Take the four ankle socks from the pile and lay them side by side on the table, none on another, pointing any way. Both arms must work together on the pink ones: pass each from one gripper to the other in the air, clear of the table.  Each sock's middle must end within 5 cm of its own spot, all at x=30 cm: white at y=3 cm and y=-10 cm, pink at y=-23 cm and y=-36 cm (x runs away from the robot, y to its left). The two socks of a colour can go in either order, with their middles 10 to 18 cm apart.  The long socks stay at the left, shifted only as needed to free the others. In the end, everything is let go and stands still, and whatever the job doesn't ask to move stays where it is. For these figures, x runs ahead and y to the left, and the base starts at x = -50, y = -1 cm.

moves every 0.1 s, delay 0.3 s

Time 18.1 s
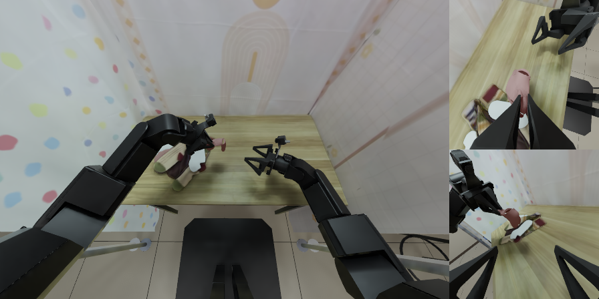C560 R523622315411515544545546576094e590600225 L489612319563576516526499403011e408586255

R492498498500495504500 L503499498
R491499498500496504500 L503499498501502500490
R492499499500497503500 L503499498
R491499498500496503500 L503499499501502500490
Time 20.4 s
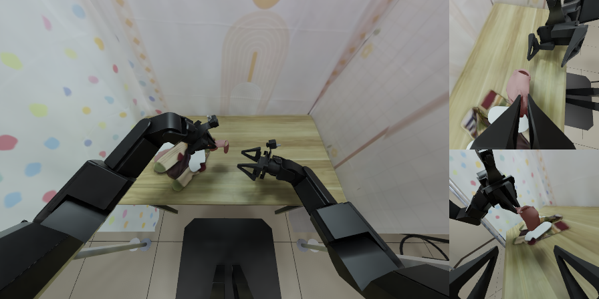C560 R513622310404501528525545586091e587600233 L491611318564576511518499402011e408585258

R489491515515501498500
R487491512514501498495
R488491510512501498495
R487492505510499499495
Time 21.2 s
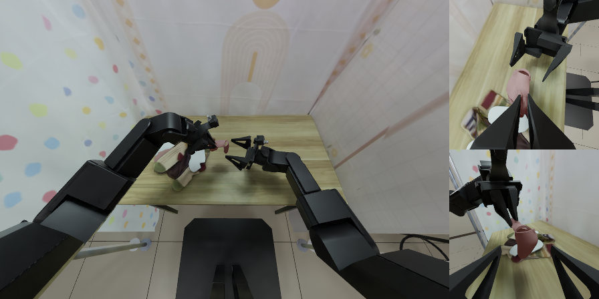C560 R503618320405494529528512595079e579601241 L491611318564576511518499402011e408585258

R493498503501500499490
R494499503
R497500502501500499490
R499502500500501499495
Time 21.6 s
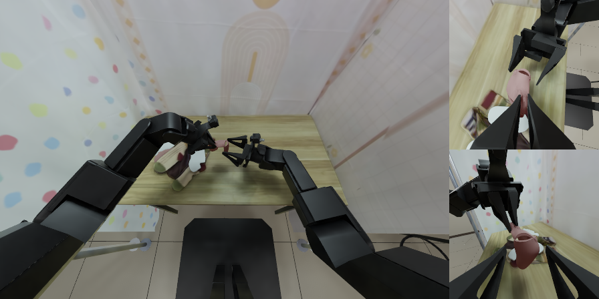C560 R499616321404493529528511595064e577601243 L491611318564576511518499402011e408585258

R500504499500501498490
R501503499500500499490
R501503498500500499490
R502504499500501498490
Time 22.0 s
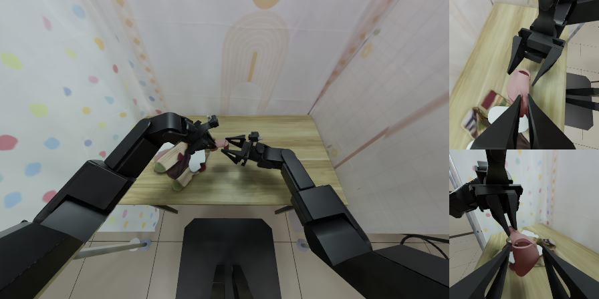C560 R498615322404493529528510596054e576601244 L491611318564576511518499402011e408585258

R502504500500501499490
R501502500500500500490
R501502499500500499490
R501502499500500499490
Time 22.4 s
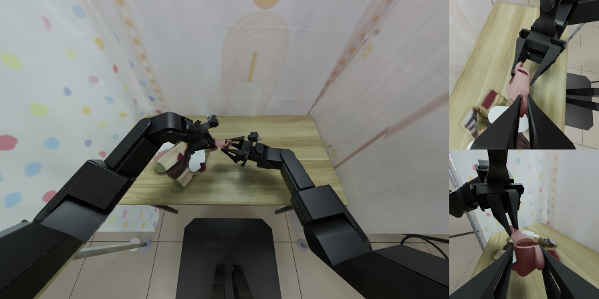C560 R498615321404494528528510596041e576601244 L491611318564576511518499402011e408585258

R501500500500500500490
R501500500500500500495
R501500500500500500495
R500500500500500500495
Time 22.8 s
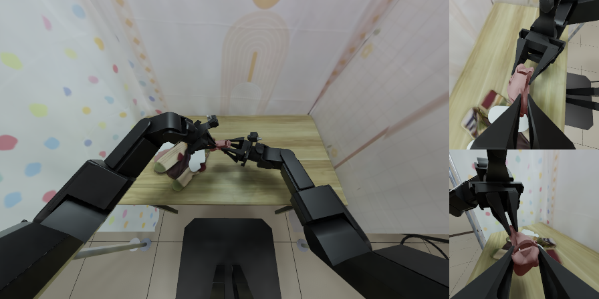C560 R498616321404494528528509596037e576601244 L491612318564576511518499402011e408585258

R499500500500500500505
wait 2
L500500499500500500520
L500500499500500500520
L500500500500500500517
hold
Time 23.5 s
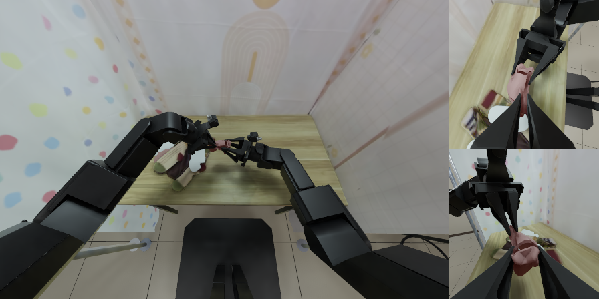C560 R498616321404494528528509596037e576601244 L491612318564576511518499402012e408585258

hold
hold
hold
hold
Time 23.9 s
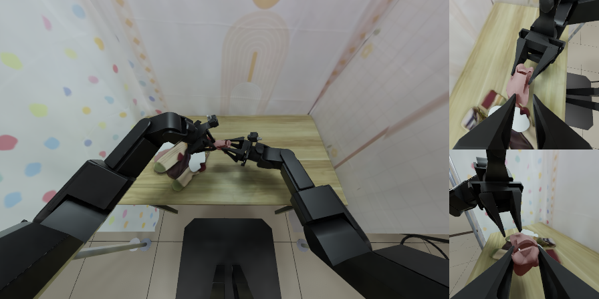C560 R498616322404494529528509596037e576601244 L491612318564576511518499402029e408585258

hold
R505500501499501499500 L493491501
R509500502498503499500 L486481502
R521498505495507498500 L473486510501493503508
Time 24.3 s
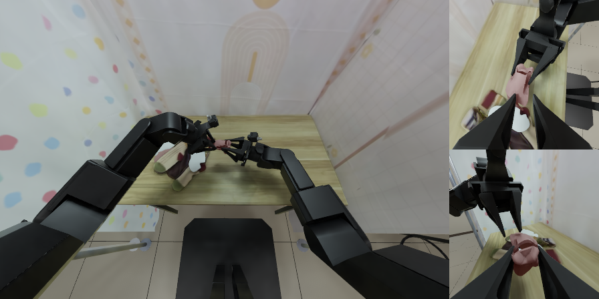C560 R498616322404494529528509596037e576602244 L491612318564576511518499402029e407584258

R531499507493510496500 L466493519502487504508
R538498508494511495500 L465503520501484504512
R540498510494512495500 L465512518499484504509
R531497509496509496500 L473514509498489503505
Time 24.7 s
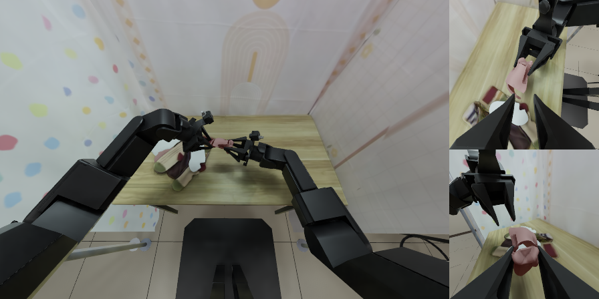C560 R502617323406501533533514593037e577602242 L486608319564576512523497403034e404583257

R529498509495509496500 L470516510498488503509
R531498513493511496500 L465518515497484504508
R528498510496509496500 L467518511496486504505
R529499511496508496500 L468517511497487504509
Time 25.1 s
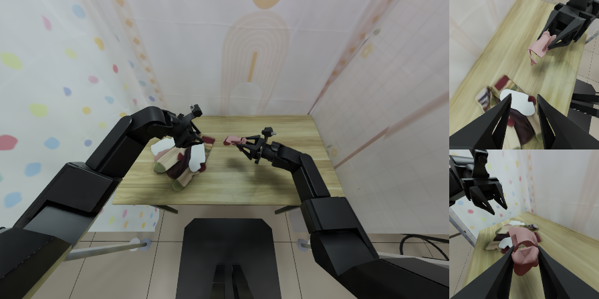C560 R515618327412512545547520586037e579603235 L477609326559577524539498408045e402582254

R531501515493510495500 L465518514497485504509
R528499514495509496500 L468517511497487503506
R527496515496509496500 L467519511497487504509
R530498519495510495500 L465520512497485504508
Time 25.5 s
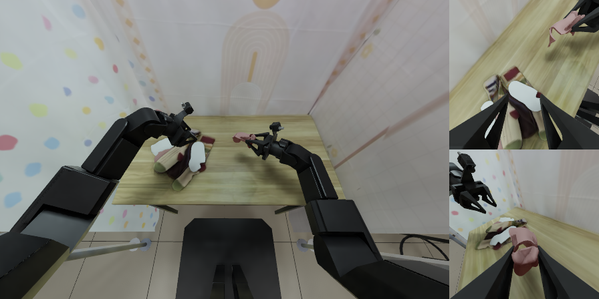C560 R525620332419523554559524577037e580603234 L467613332552580532555498417056e401583252

R526495517497508496500 L468518510497487503505
R528493520496508496500 L470520508496487503509
R531492525495510495500 L467522510496485504509
R527490524498509496500 L473521508497487503505
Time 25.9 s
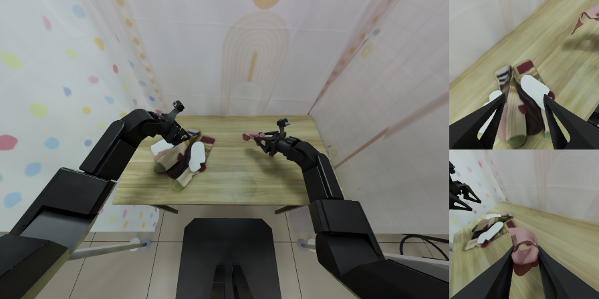C560 R536624337429536561570527566037e581602234 L458618337543582538569498427066e401583250

R528493522497509496500 L474523506497487502500
R530499522494510495500 L473526507496485502500
R527497521496509496500 L479524505496488502500
R529498522495509495500 L482525504496488501500
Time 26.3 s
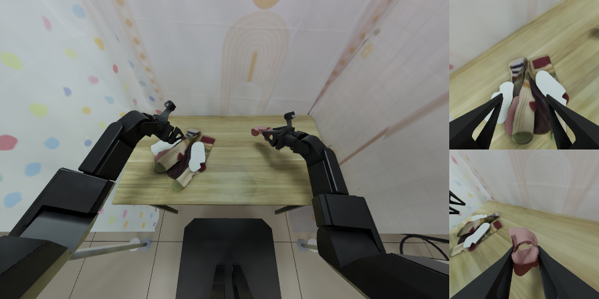C560 R545624344439545566579527555037e583601236 L447623342533584543580499441074e401584249

R532502522493510494500 L479527506497485501500
R529500520495509495500 L481526504497488501500
R529498521495509495500 L491517499497494501500
R532501522493510494500 L497509498498498501500
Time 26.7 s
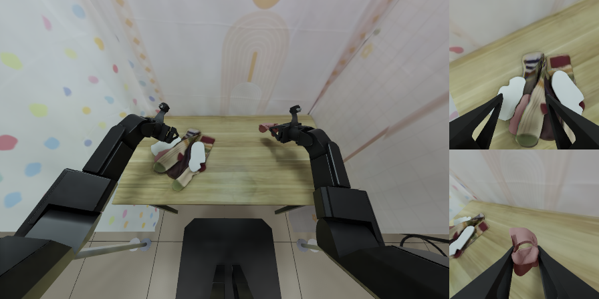C560 R555626350452555568587525542037e583600241 L438629346523586547590500456074e402585249

R528500520495508496500 L500505498
R529498521495509495500 L500505498
R533503521492511494500 L500505498
R526501519494508496500 L500505498
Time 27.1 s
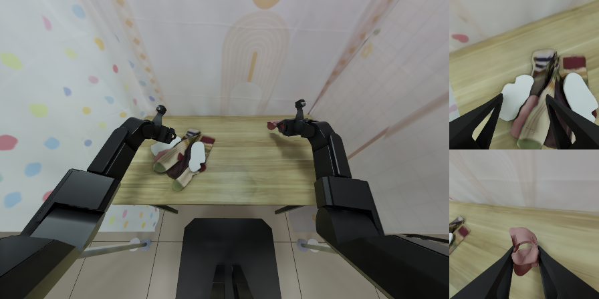C560 R566627357464565567593521529037e584598247 L434633347518586547593501463074e404586249

R528498521495509495500 L500505498
R533502521493511494500 L500504498
R526502518494508496500 L500503498
R526500519494508496500 L500502499
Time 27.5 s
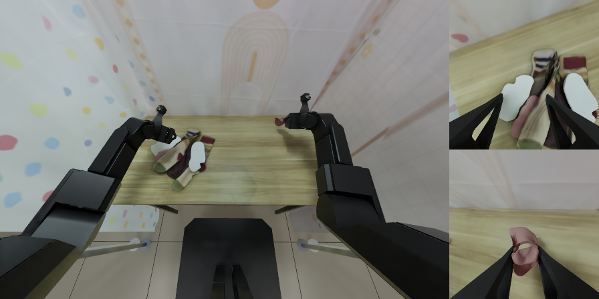C560 R576629364478573565598516515037e585595255 L434634347518587547593501463074e404586249

R528503517493509495500
R525503517493508496500
R515500512496504497500
R513501509497503498500
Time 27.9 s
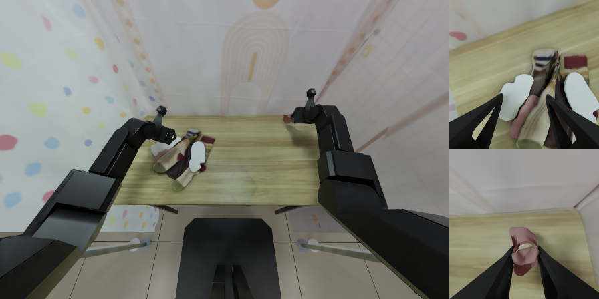C560 R587630370492580560599510500037e586591263 L434635347518587546593500463074e404586249

R514503507496504497500
R515501509496504497500
R512496511498503498500
R511497508498503498500
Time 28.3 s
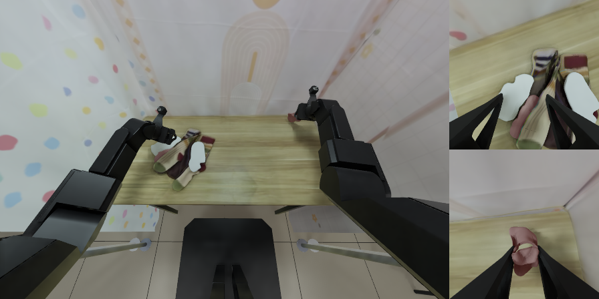C560 R593632374499584555600506493037e587586270 L434635347518587546593500463074e404586249

R510499506498503498500
R509499506498502498500
R509498506499502498500
R510496507499503498500
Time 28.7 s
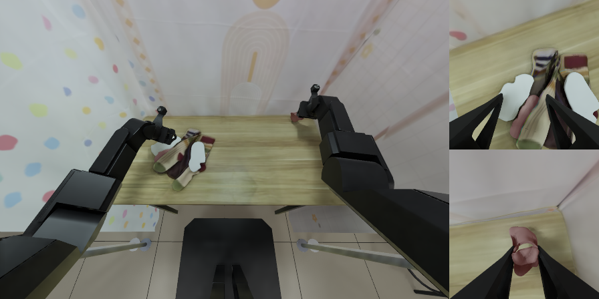C560 R596632377503586552599503488037e588582274 L434635347518587546593500463074e404586249

R508496505
R505496504
R504496503
R504496502
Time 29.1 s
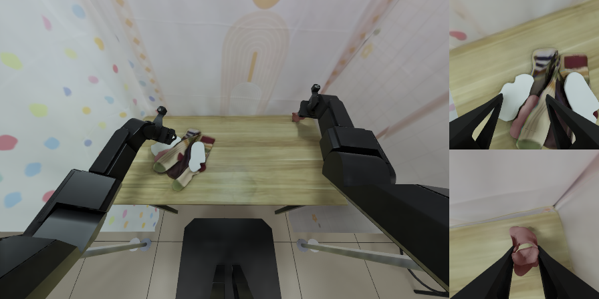C560 R599633378507587549599501485037e588580277 L434635347518587546593500463074e404586249

R504496502
R504496503
R503496503
R502497502
hold
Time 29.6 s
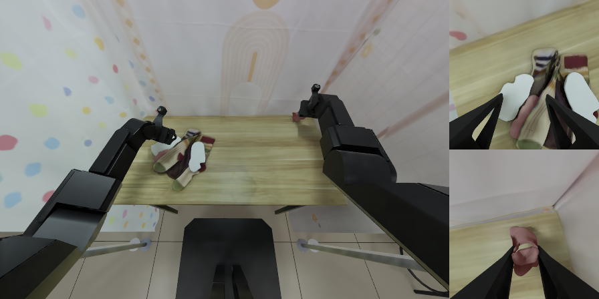C560 R599633378507587549599501485037e588579277 L434635347518587546593500463074e404586249

hold
hold
R500502496499500500490 L506507502499499500482
R499505491 L512515505497498500482
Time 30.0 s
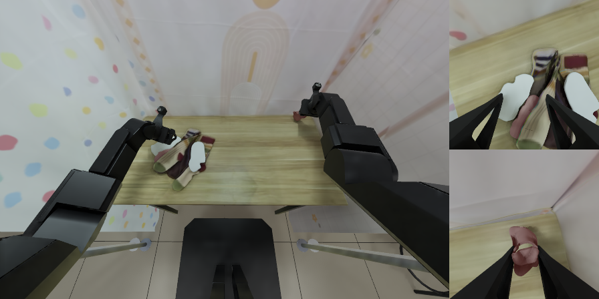C560 R600632379507587549599500485037e588579278 L434635347518587546593500463074e404586249

R497512480496499501490 L517519508497498500472
R496519470494499501490 L518518510497498500483
R496525463493500501490 L512511513498498500481
R494524463493500502490 L508510513499499501492
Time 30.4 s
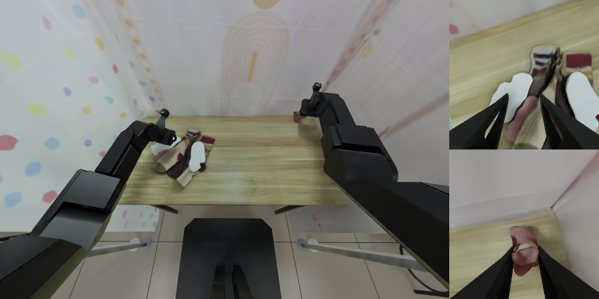C560 R600632378507587548599500485037e588580277 L437640346517589543594500465051e407588250

R494516472496500502490 L504508511499499501495
R494513474497500502490 L503508509499500501500
R492515469495500503490 L502508509499500501500
R492516470495501503490 L502508508
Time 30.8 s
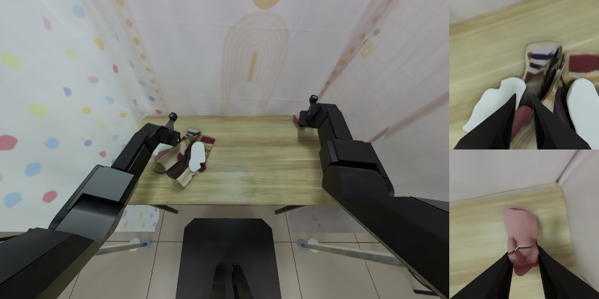C560 R598641365507592538599498486037e588586269 L441647348515590540594498467028e412589255

R492517468496501502490 L502506506
R492514467496500503490 L502506504
R490512470497500503490 L501506502
R491513468497500502490 L502505500
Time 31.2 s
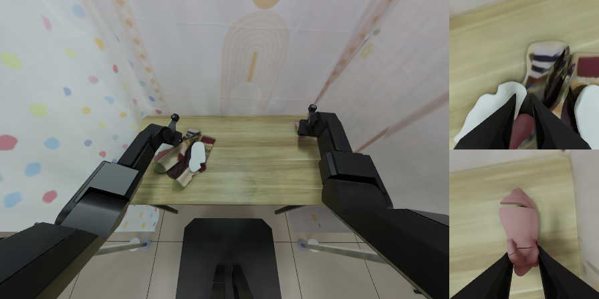C560 R598646355507595531599498486037e588591261 L441651350514591539595499468028e414589258

R489511465497500502490 L502504499
R488510468498500503490 L502503500
R488510468498500503490 L502502501499501501472
R488506467 L502503500499501501472
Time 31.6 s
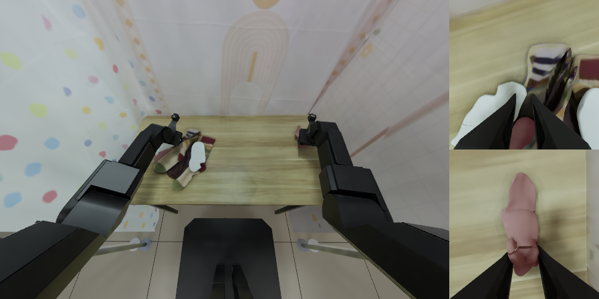C560 R597650343506596526599497486037e588595252 L441651351515591540595499468028e415589258

R490504473 L503503499499501500486
R490505478 L502503498499501500489
R492502490500501503523 L502502499499500500489
R493499496500501503523 L502502499499500500489
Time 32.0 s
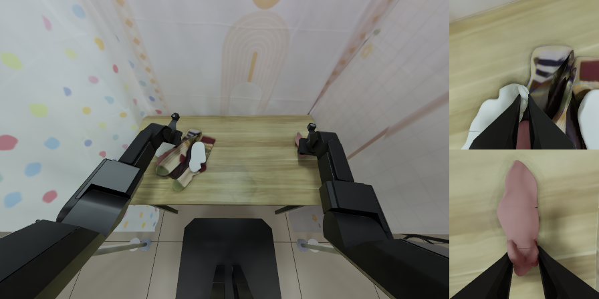C560 R595653332506597523599497487037e587598243 L441651352514591540595499468012e415588259

R493501497500501503516 L502501499
R493501497 L502501499
R493500498
R493500498
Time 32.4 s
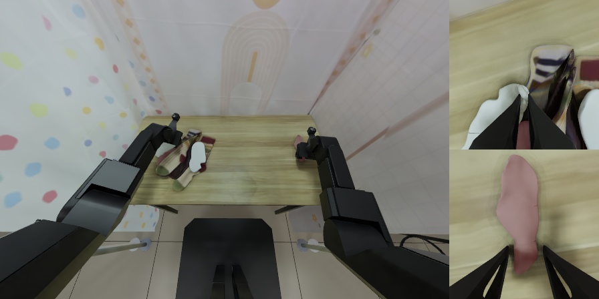C560 R594654328506597522599497486057e587600239 L442652351514591540595499468012e415588259

R495501497
R498502497 L500498500
R500502497 L500495499
R499490498 L497484498502500500490
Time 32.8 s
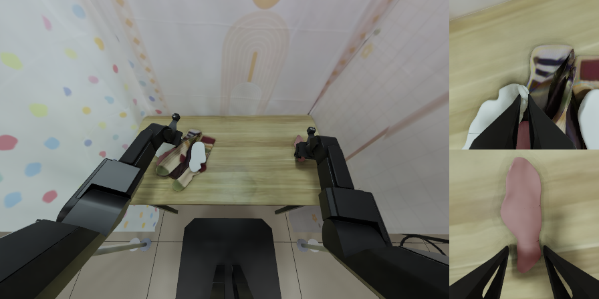C560 R593654329504597523599499486057e586600239 L442652351514591539595499468012e415588259

R499477499 L495473498504500499490
R499469502503499499500 L488459497507500498490
R499468503505499499500 L476446499509499498490
R498476500508500499500 L470442502510498500490
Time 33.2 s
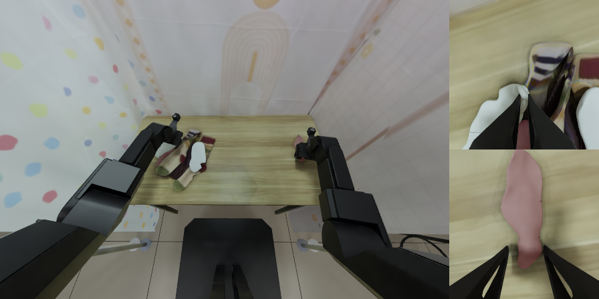C560 R593652327503598521599500486057e586600238 L443651350514592537594499467012e414588258

R498483498511501498500 L474445502509498500490
R495487496511500498500e502502480 L482450500509499499490
R492487496510499498500e502502480 L482451499509498500490
R493485497511498497500 L482450498509497500490
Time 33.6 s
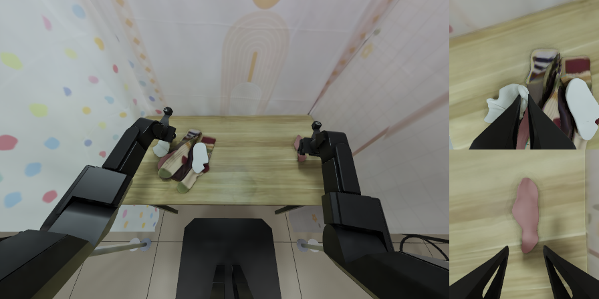C560 R592642327504596528599500486057e586601235 L438637348517589542595497468011e409588252

R494484498511499497500 L484447499510496500490
R496491497506499498500 L489461500507498500490
R494490498507499498500 L493462496507497500490
R494487499511500498500 L495458492508494500490
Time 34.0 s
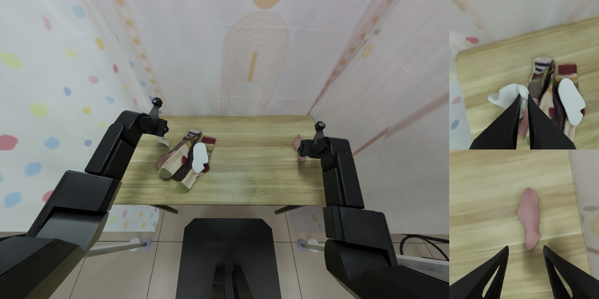C560 R590637326506590542599501485057e585602227 L435623347517586548596498471011e405587248

R493487496510500498500 L498454493510494500490
R496494496505500498500 L507460487509494501490
R501496500 L515466480508493500490
R502498502 L522473480507496498490
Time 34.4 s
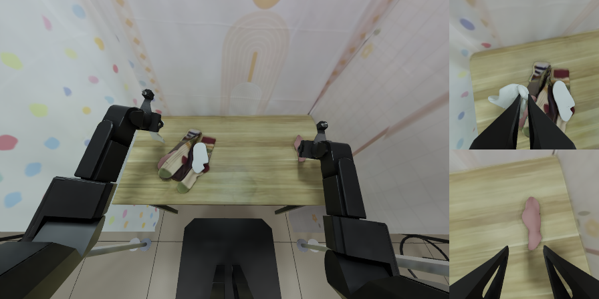C560 R587633325506585553599501486057e584603222 L434612345514583554597497478011e404588245

R502499501 L525479479507497499490
R502499501 L522482477506495501490
L529487472505497499490e510509484
L532489473505497498490e510508485
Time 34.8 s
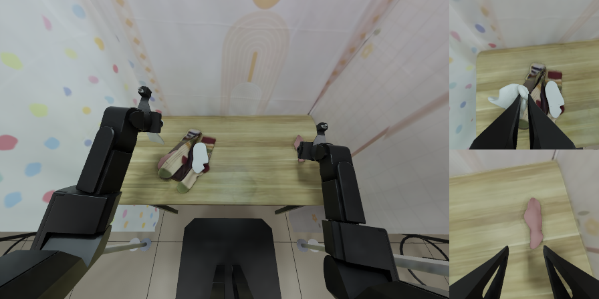C560 R586632324507583555599501486057e582603220 L438604338508580559599499488011e408592240

L527488473505497501490
L531489473504497499490
L533492471504497498490
L530492472504496498490
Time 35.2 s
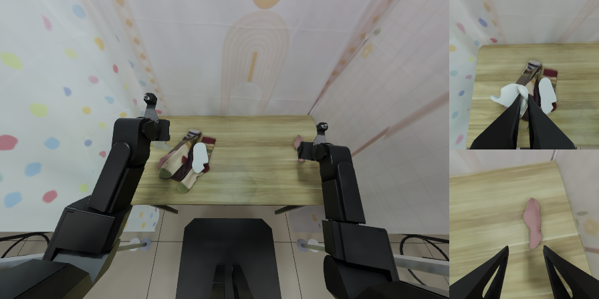C560 R586632324508583556599500486057e582603220 L446603329501579561600501496011e413596235

L529494472503497498490
L529495474503497498490
L528498474503497498490
L526499476502498497490
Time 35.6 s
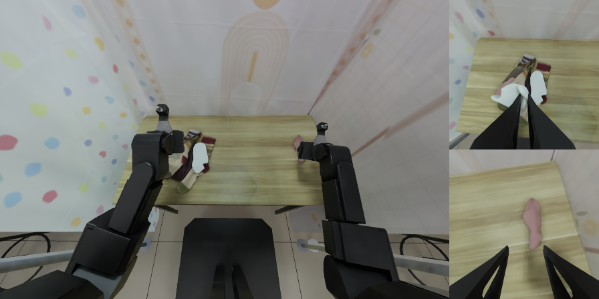C560 R586632324508583556599500486057e582603220 L457604319497578562600502503011e423601229

L525503477501498498490
L522504481
L522506482500499498490
L509503488e519502483
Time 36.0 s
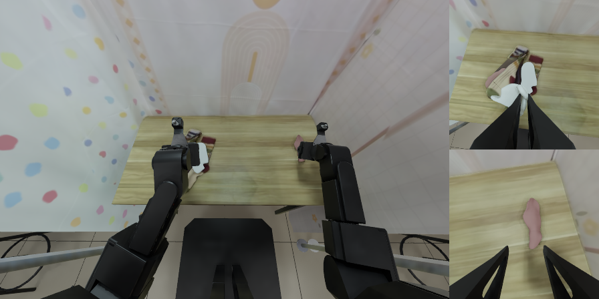C560 R586632324508583556599500486057e582603220 L468607310495578562600501507011e434605221

L506504493499499499490e517501485
L504506493
L503506493
L502505493499499501490
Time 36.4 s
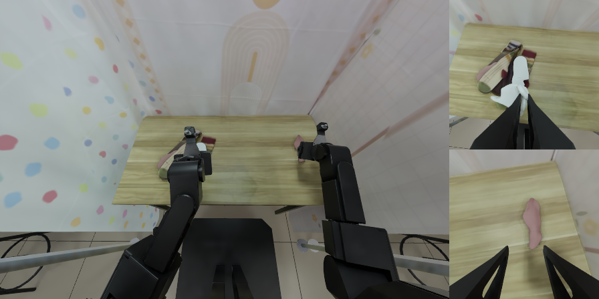C560 R586632324508583556599500486057e582603220 L477609304496578562600499507011e442606215

L502504494
L502503495
L501503495
L501503495500499500490
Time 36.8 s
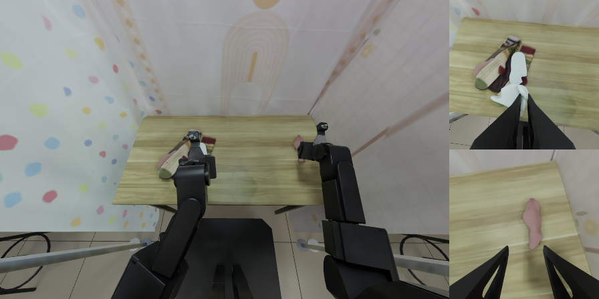C560 R586632324508583556599500486057e582603220 L480612302495579561600500508011e447606212

L501502496
L499500497
L497499497
L495498499
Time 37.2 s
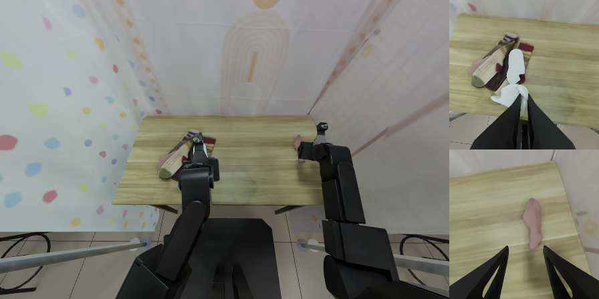C560 R586632324508583556599500486057e582603220 L482614300496580560600500508011e448606211

L495498499
L495498499
L495498499
L496498499
L496497501
